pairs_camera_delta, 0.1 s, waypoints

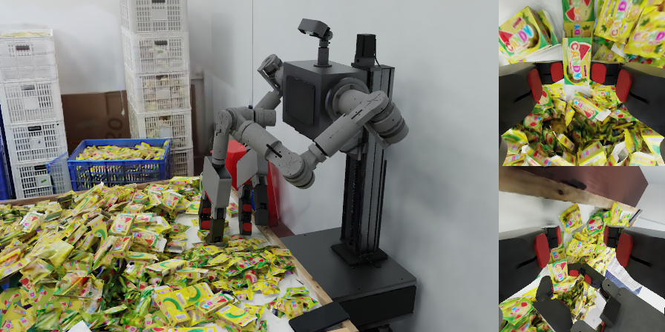R 13 217 1805, 2 91 -41, 43 -38 -82, 106. L -142 257 1794, -14 90 41, 29 43 -86, 25. Camera 883, 0 -94 -34

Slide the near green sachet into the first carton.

R: position x=+0 y=-4 z=-2 rotation rx=+0.4 ry=+1.0 rz=-0.3 | L: position x=+0 y=+0 z=+0 rotation rx=-0.4 ry=+0.1 rz=-0.2 grip=-10
